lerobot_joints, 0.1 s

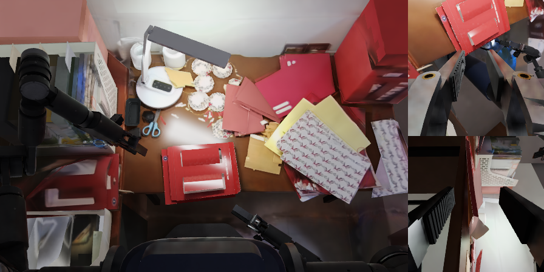R joints -141 95 101 -101 110 75 139, 214 -110 24, 58 82 0, 1 -1 100, 53. L joints 20 70 112 95 -94 -128 127, 347 176 277, -13 -47 -87, -28 -83 49, 27. Camera 54 0 1205, 34 -1 -94, -2 -100 0
{"right_j1.pos": -140.6, "right_j2.pos": 94.8, "right_j3.pos": 101.5, "right_j4.pos": -100.7, "right_j5.pos": 110.3, "right_j6.pos": 75.2, "right_j7.pos": 139.3, "right_grip.pos": 71, "left_j1.pos": 19.5, "left_j2.pos": 69.8, "left_j3.pos": 111.8, "left_j4.pos": 95.3, "left_j5.pos": -94.2, "left_j6.pos": -128.0, "left_j7.pos": 126.8, "left_grip.pos": 36}

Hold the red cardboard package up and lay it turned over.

{"right_j1.pos": -139.3, "right_j2.pos": 94.4, "right_j3.pos": 99.4, "right_j4.pos": -99.1, "right_j5.pos": 110.0, "right_j6.pos": 73.7, "right_j7.pos": 138.3, "right_grip.pos": 73, "left_j1.pos": 19.5, "left_j2.pos": 69.8, "left_j3.pos": 111.8, "left_j4.pos": 95.3, "left_j5.pos": -94.2, "left_j6.pos": -128.0, "left_j7.pos": 126.8, "left_grip.pos": 38}
